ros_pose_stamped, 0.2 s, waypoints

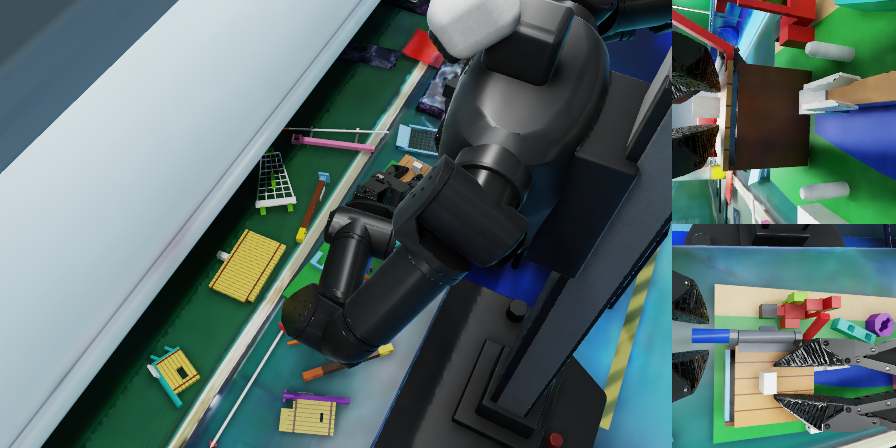R 156 -253 102, 4 40 -92, 99 -12 -1, 22. L 209 -176 92, -9 -87 -48, 99 -11 0, 27. Camera -68 731 1265, 26 -50 -83, -89 -46 0
right_pose: {position: {x: 0.1555, y: -0.2526, z: 0.1022}, orientation: {x: -0.732, y: -0.650, z: -0.149, w: 0.139}}
right_gripper: {position: 0.0220}
left_pose: {position: {x: 0.2087, y: -0.1764, z: 0.0921}, orientation: {x: 0.641, y: 0.575, z: -0.378, w: 0.341}}
left_gripper: {position: 0.0270}

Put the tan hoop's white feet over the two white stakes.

right_pose: {position: {x: 0.1543, y: -0.2547, z: 0.1092}, orientation: {x: -0.732, y: -0.650, z: -0.148, w: 0.140}}
left_pose: {position: {x: 0.2076, y: -0.1746, z: 0.1039}, orientation: {x: 0.639, y: 0.568, z: -0.386, w: 0.347}}
left_gripper: {position: 0.0282}
